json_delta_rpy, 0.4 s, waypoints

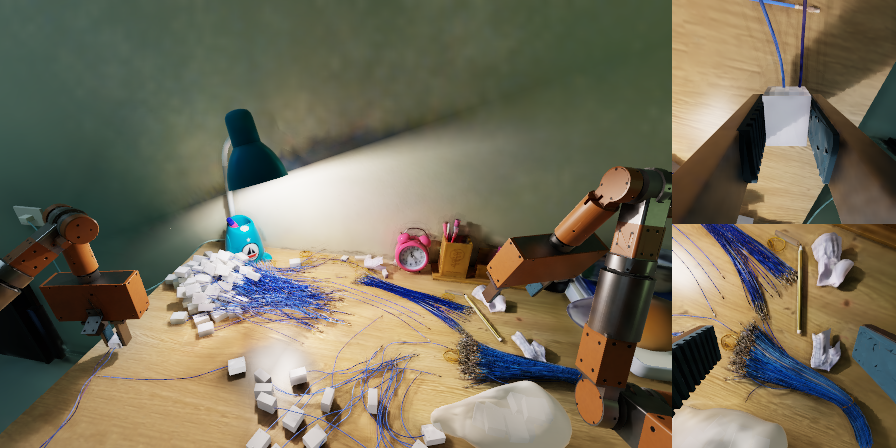R 547 -347 158, 37 7 -93, 18 -98 -1, 88. L 541 465 41, 1 -1 -100, -3 100 -1, 24. Base. Camera 51 3 574, 88 0 -47, 0 -100 0

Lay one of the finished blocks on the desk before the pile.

{"right": {"position": {"x": 0.2, "y": -0.2, "z": 0.1}, "rotation": {"roll": -0.1, "pitch": 0.1, "yaw": 0.1}}, "left": {"position": {"x": -7.1, "y": 7.3, "z": -15.2}, "rotation": {"roll": 0.4, "pitch": -0.2, "yaw": -13.7}, "grip": 0.15}, "base": {"forward": -0.2, "left": 0.2, "turn_left": -0.1}}
